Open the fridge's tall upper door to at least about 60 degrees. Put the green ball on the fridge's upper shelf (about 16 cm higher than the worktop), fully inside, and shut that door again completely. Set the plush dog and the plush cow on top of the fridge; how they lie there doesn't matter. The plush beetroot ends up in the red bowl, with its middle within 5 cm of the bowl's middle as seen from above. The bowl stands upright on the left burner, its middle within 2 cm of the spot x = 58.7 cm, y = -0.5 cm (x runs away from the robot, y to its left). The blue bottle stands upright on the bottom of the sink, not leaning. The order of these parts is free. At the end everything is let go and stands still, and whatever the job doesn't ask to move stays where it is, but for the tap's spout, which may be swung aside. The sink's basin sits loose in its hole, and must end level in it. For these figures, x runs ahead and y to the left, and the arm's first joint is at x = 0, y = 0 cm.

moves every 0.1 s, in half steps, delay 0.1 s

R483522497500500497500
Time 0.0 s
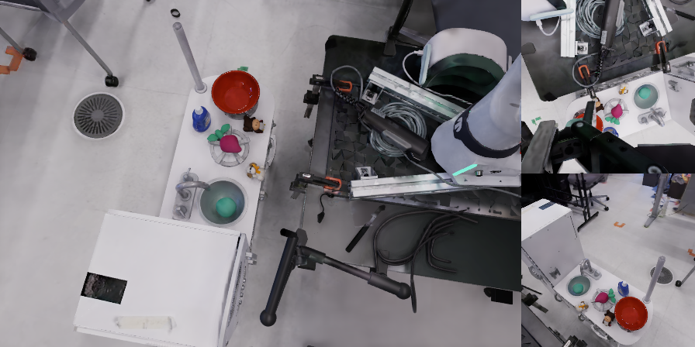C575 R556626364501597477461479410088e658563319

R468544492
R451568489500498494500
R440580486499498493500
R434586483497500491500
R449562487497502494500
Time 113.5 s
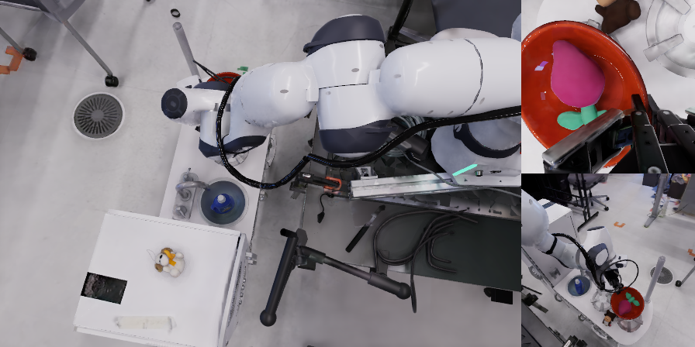C575 R464780374516593534456538419006e535639324

R521452433502486496494
R521460433502484496494
R519464421502480496494
R517462437502484496494
R520470431502482496494
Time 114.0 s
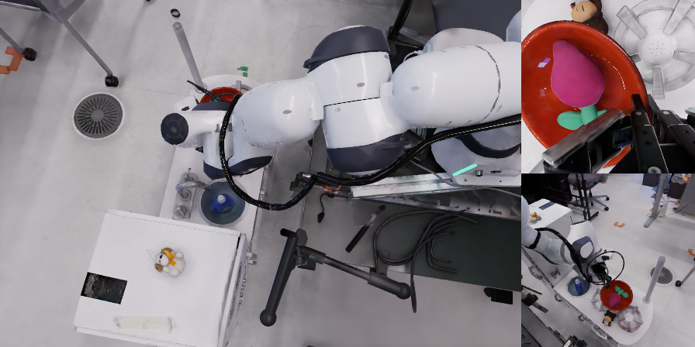C575 R464778359513593536464538415006e536634315

R524476430502478496494
R529484420500474497494
R527482441502478496494
R532496450502476496494
R532504464503474497494
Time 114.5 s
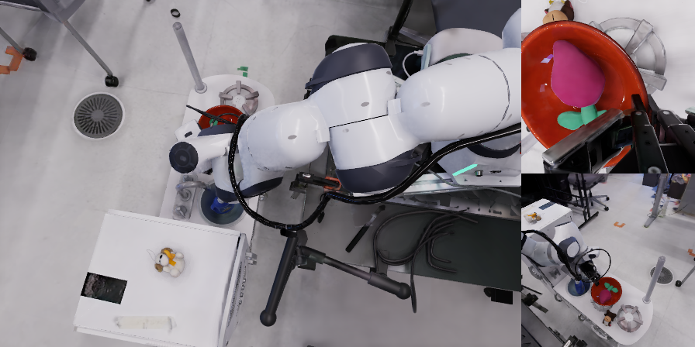C575 R466781345509593537476538410006e537633308

R533514471501474499494
R529510481503480497494
R524512491504482499494
R517510500504482499494
R513508505504484499494
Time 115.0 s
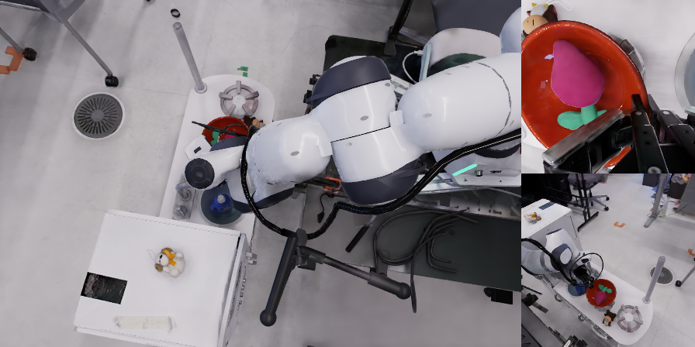C575 R470787339504593537487537408006e538635305

R511504506504486499494
R508498506504488499494
R506496506504488499494
R504496504504488499494
R504496507504488499494
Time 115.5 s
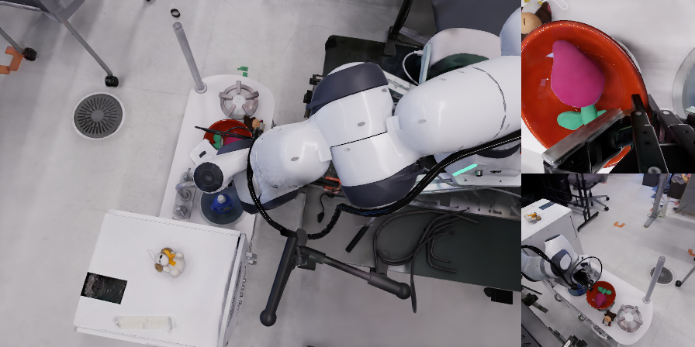C575 R472791338502593537492537407006e539638304

R504500507506486500494
R504500507506488500494
R504498510506492500494
R504496510504494502494e502498496
R504496510504494502494
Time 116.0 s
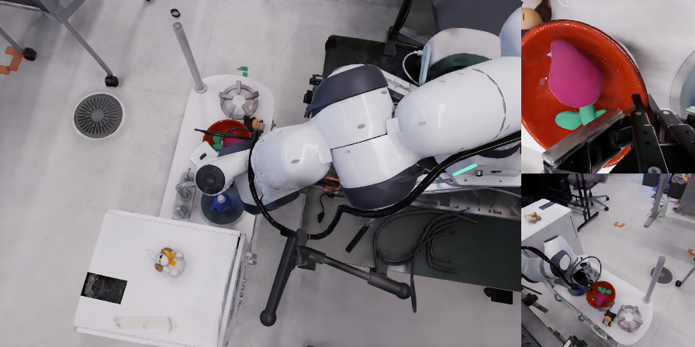C575 R472791338501593538496538407006e539638304

R504496510
R504496510
R504496510
R504496510
R504496510501500501528
